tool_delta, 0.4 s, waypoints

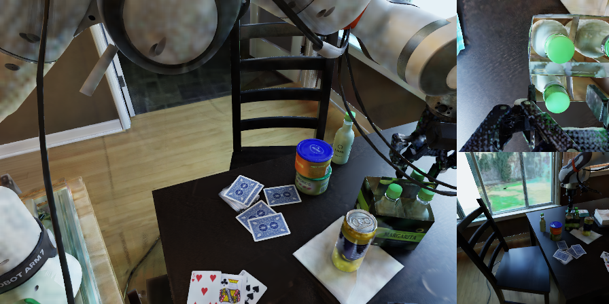R 368 469 447, -2 100 0, -99 -2 15, 58. Camera 623, -3 66 76, 100 4 0

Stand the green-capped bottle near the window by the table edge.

R498495505501501501460
